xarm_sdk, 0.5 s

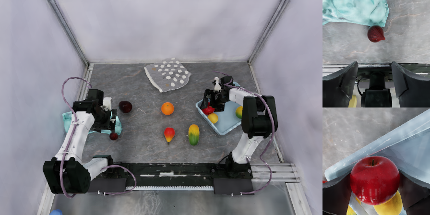R 354 -231 38, 32 37 -87, -2 -92 -40, 76. L 176 309 144, 22 -1 -97, -3 -100 0, 67. Camera -165 16 950, 50 2 -87, 0 -100 -3
right.set_servo_cartesian([353.8, -230.6, 37.6, -155.3, -16.4, -8.7])
right.set_gripper_position(724)
left.set_servo_cartesian([176.3, 308.9, 144.0, -179.9, -12.9, -1.8])
left.set_gripper_position(635)

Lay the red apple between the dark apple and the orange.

right.set_servo_cartesian([353.3, -253.0, 91.5, -154.7, -16.5, -8.4])
right.set_gripper_position(660)
left.set_servo_cartesian([196.5, 252.9, 153.4, -189.1, -26.6, -11.4])
left.set_gripper_position(847)
